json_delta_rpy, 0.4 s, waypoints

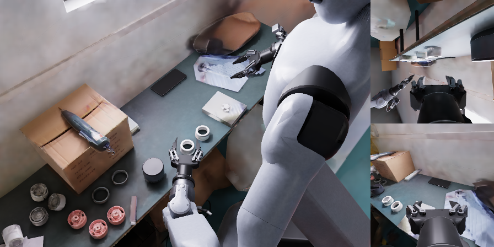R 297 -334 189, 79 20 -58, 24 -97 -1, 90. L 339 6 120, 36 -93 -6, 93 36 0, 67. Camera 36 691 1018, 28 -62 -74, -91 -41 0

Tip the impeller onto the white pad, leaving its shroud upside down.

{"done": true}
